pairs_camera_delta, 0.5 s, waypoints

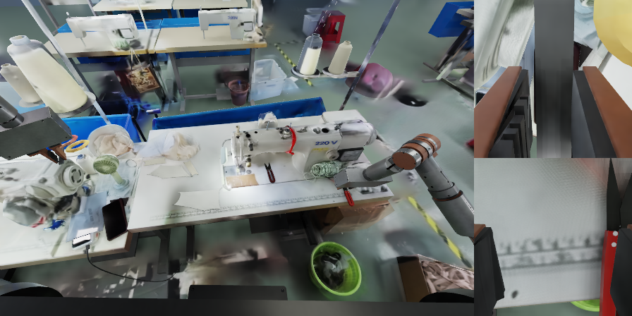R 422 108 747, -2 37 93, 100 -1 3, 39. L -529 -5 564, -6 55 84, 84 -42 34, 13. Base. Head 0 50. Camera 716, 0 -63 -78

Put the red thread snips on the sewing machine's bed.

R: position x=+17 y=+1 z=-1 rotation rx=-0.1 ry=+0.2 rz=-0.1 grip=-2 | L: position x=+13 y=-4 z=+8 rotation rx=+0.1 ry=+1.5 rz=+1.9 grip=-13 | head pan=+0.0 tilt=-0.1
